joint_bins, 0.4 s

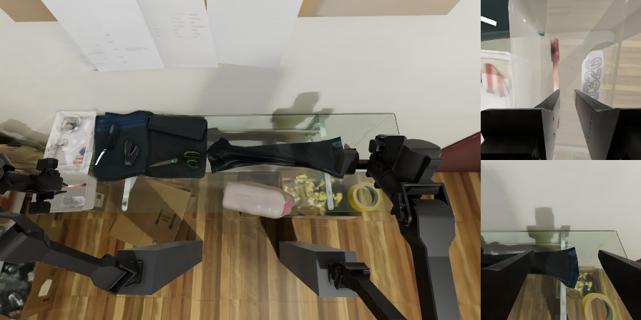R joints 0 69 74 -44 0 0, 350 -349 285, 77 1 -64, 0 -100 -1, 85. L joints 48 125 102 -73 9 136, 283 628 48, 5 -18 -98, -100 -5 -4, 17. Camera 135 -37 861, 30 2 -95, 0 -100 -2

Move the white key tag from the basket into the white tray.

128 128 128 128 128 128 252 126 119 118 134 118 126 55
